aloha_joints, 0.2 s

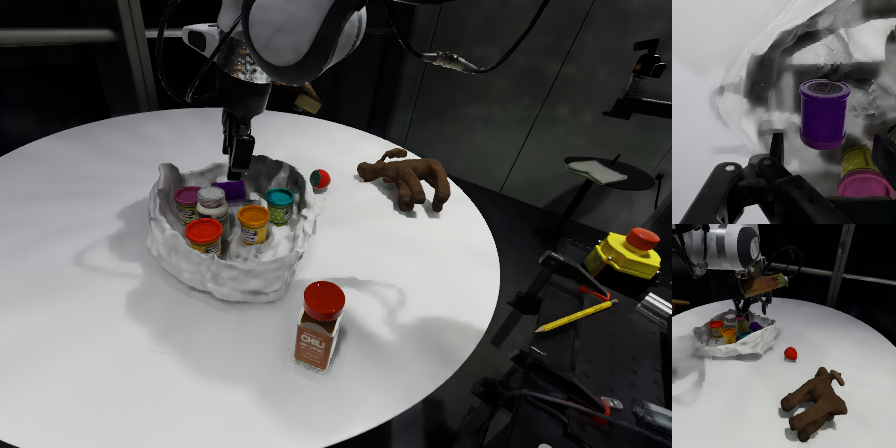R joints 6 43 7 -95 -13 152 -40, 724 163 89, 24 3 -97, -85 48 -20, 64. Camera 278 477 366, 45 -68 -58, -77 -63 14
[0.111, 0.756, 0.122, -1.651, -0.230, 2.657, -0.699, 0.77]

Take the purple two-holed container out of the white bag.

[0.103, 0.773, 0.128, -1.676, -0.239, 2.735, -0.723, 0.76]
